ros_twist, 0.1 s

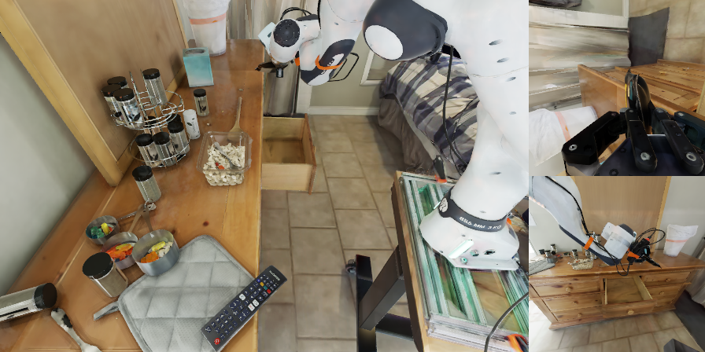R 581 -525 127, 20 -82 -54, -11 53 -84, 17. Camera 387 509 507, 17 -71 -69, -97 -24 0

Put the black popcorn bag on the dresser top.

twist: {linear: {x: 0.089, y: -0.066, z: -0.010}, angular: {x: 0.00, y: 0.00, z: 0.00}}
gripper: {position: 0.017}
